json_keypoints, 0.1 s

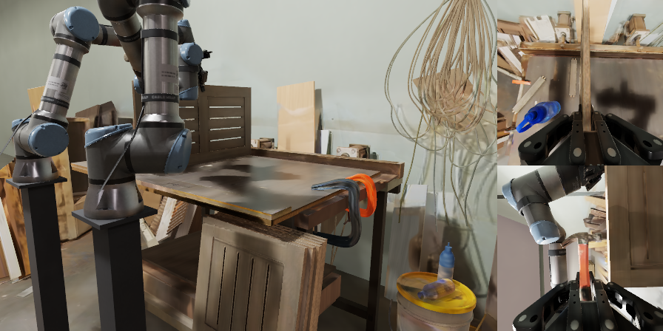R 397 89 471, 12 99 0, 0 0 -100, 24. L 723 157 375, 35 -2 -94, 5 -100 4, 17. Camera -423 -1141 301, 75 64 -18, 65 -76 0
{"right": {"points": [382.1, -29.7, 471.4, 396.7, 89.4, 493.0, 396.7, 89.4, 449.5]}, "left": {"points": [681.3, 158.6, 487.8, 724.2, 138.0, 376.1, 722.4, 175.2, 374.8]}}

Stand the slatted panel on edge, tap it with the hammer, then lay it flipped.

{"right": {"points": [382.1, -22.1, 469.0, 396.7, 97.0, 479.1, 396.7, 96.9, 458.8]}, "left": {"points": [681.9, 158.2, 483.4, 723.0, 146.4, 370.8, 722.0, 166.4, 370.2]}}
